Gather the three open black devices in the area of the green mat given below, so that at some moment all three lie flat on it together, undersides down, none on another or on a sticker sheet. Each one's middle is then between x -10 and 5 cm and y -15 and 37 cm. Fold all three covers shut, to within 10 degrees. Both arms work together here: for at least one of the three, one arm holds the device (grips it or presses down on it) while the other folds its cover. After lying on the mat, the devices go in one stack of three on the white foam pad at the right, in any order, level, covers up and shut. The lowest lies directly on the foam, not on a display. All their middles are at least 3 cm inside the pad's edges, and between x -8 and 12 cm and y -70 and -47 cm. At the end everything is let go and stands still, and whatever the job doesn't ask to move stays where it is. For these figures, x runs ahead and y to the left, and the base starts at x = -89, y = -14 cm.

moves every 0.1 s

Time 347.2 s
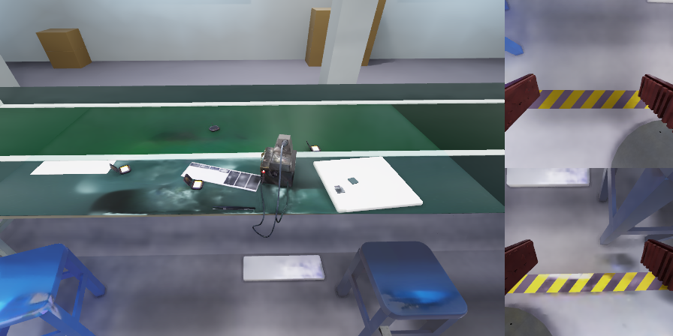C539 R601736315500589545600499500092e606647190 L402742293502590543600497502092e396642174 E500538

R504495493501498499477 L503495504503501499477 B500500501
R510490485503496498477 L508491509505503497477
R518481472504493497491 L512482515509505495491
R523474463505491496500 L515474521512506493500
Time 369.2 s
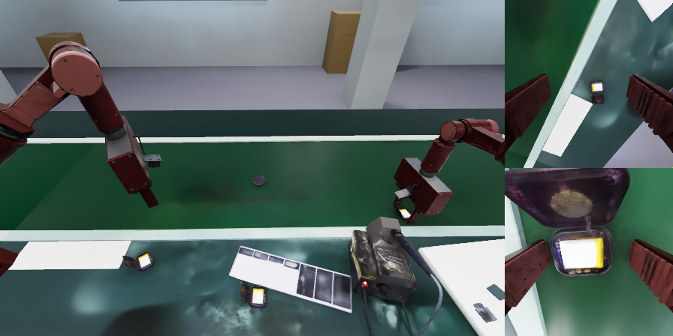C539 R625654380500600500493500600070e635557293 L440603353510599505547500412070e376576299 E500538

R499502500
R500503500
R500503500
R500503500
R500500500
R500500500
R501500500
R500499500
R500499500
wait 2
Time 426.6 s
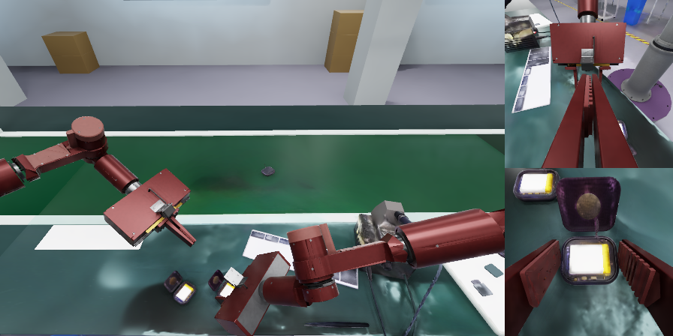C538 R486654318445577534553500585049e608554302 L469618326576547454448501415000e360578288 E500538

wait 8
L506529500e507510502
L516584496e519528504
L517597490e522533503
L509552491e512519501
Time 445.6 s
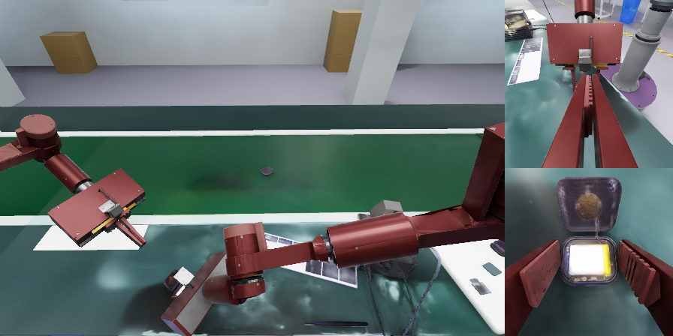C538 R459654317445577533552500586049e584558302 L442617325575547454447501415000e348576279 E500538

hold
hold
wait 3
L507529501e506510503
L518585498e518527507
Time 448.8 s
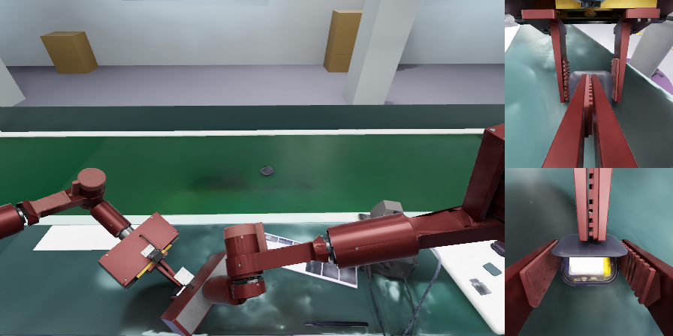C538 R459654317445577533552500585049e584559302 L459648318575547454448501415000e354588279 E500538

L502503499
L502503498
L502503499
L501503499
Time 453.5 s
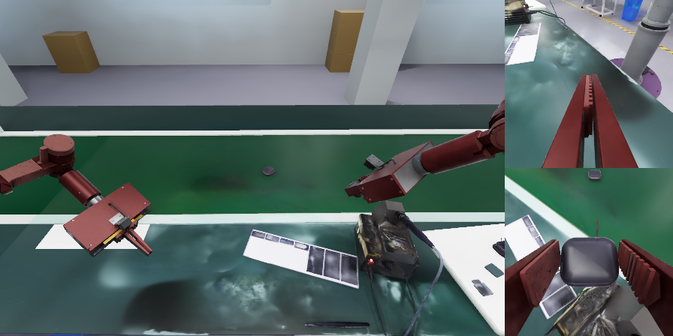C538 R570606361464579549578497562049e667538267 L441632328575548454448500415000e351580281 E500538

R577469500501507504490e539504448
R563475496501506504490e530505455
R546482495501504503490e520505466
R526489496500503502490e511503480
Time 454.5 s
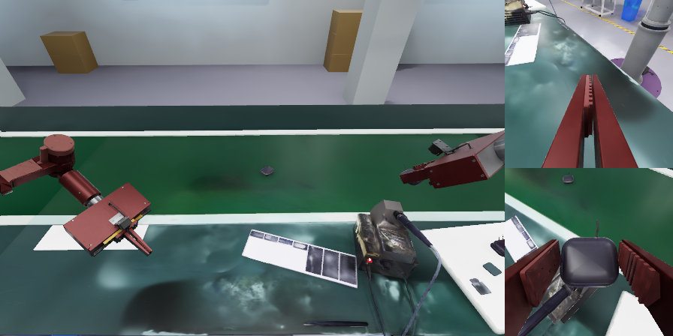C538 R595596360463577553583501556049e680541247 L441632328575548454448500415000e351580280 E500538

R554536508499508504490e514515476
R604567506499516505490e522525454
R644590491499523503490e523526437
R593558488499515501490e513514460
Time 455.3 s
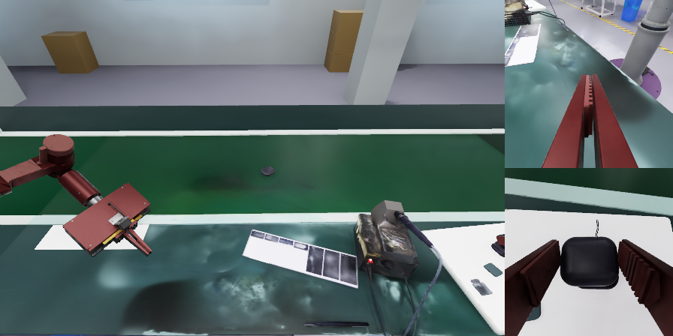C538 R674642346488577563598501518049e690551214 L441631328575547454448500415000e351580281 E500538

R507504496
hold
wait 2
R499502501
R499503501
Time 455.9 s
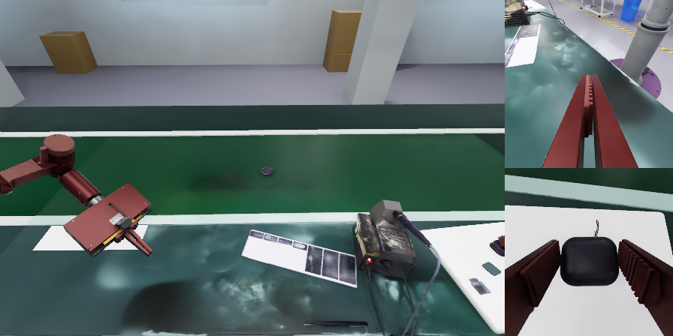C538 R674643347488577563598500518049e690551214 L441631328575547454448500415000e351580281 E500538

R500503500
R500502500
hold
R499502500
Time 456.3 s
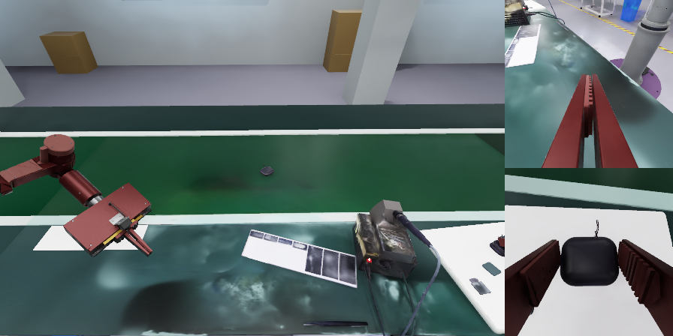C538 R674643347488576563598501517049e690551214 L441631328575547454448500415000e351580281 E500538

R499503501
R500503501
R500503500
R499502500
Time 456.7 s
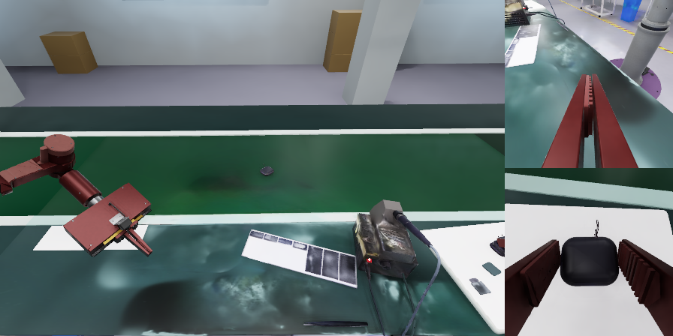C538 R674644347488576563598501517049e690551215 L441631328575547454448500415000e351580281 E500538

R499502500
R500502501
R500503500
R499503500
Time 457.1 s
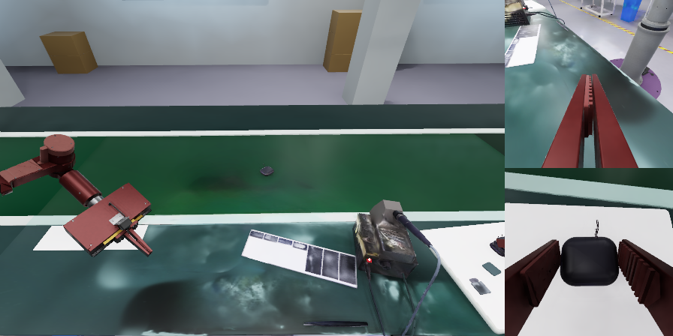C538 R674644347488576564598501517049e690551215 L441631328575547454448500415000e351580281 E500538

R500500500
hold
hold
hold
R499501500500500500521
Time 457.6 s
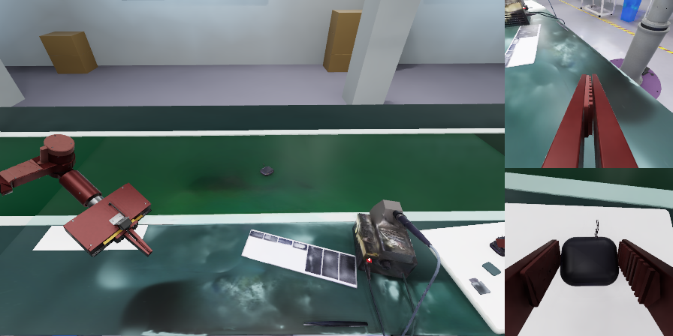C538 R674645347488576564598501517052e690551215 L441631328575547454448500415000e351580281 E500538

R499500501500500500521
R500489500500500500514
R500477500
R500465498
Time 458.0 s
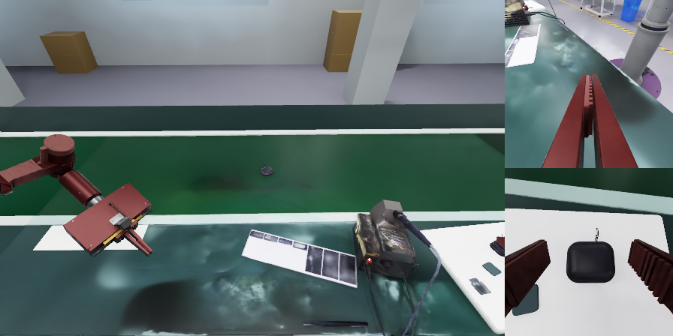C538 R674639346488577563598501518069e690551213 L441631328575547454448500415000e351580281 E500538

R501458495
R502456494
R502457494
R501468496
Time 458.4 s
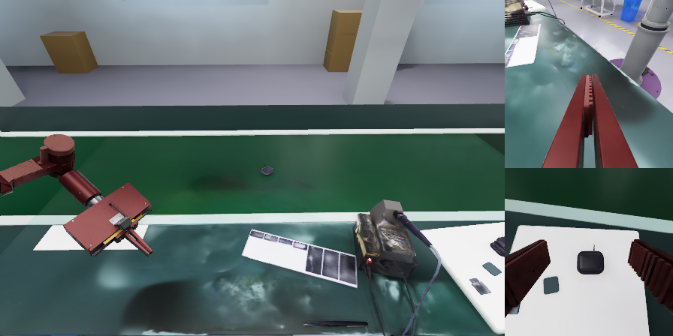C538 R675621344488577563598500518069e690551206 L441631328575547454448500415000e351580281 E500538

R501478497
R500490498
R500497500
hold
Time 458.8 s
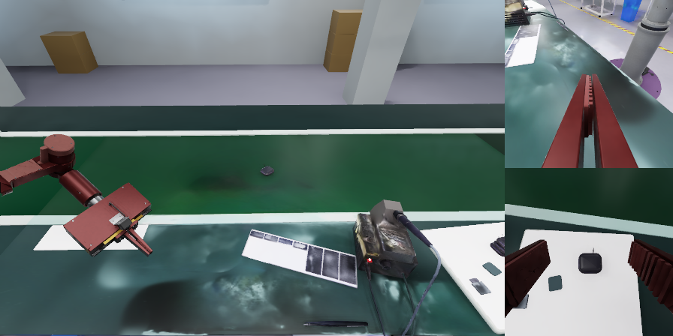C538 R675617343488576563598500518069e690552204 L441631328575547454448500415000e351580281 E500538

hold
hold
hold
hold
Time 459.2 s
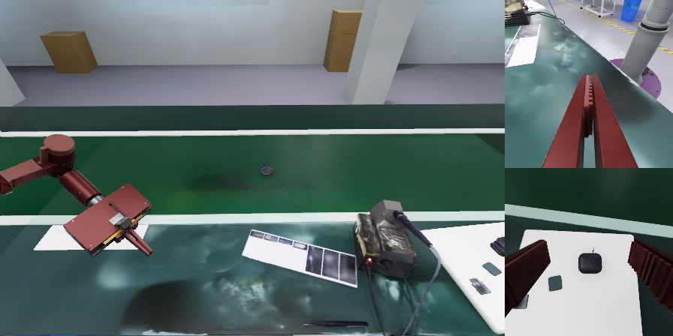C538 R675617343488576563598500518069e690552204 L441631328575547454448500415000e351580281 E500538

hold
hold
hold
hold
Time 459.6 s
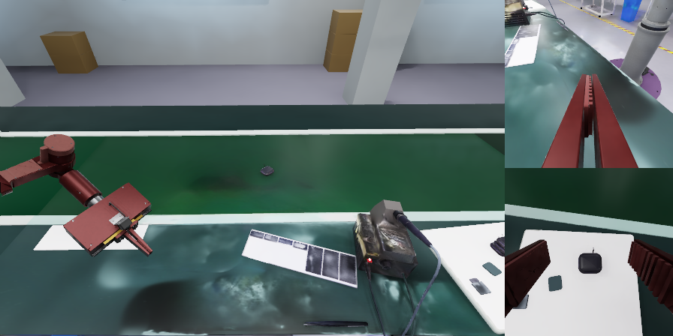C538 R675617343488576563598500518069e690552204 L441631328575547454448500415000e351580281 E500538

hold
hold
hold
hold
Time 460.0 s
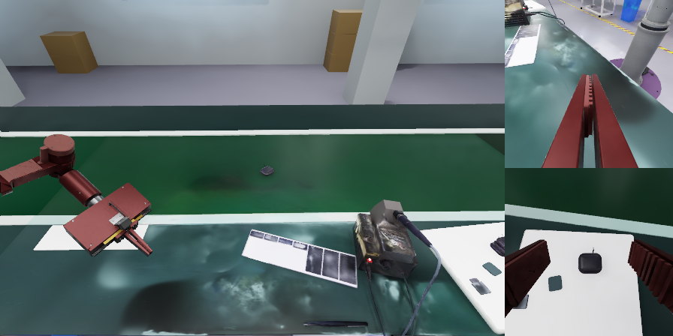C538 R675617343488576563598500518069e690552204 L441631328575547454448500415000e351580281 E500538

done
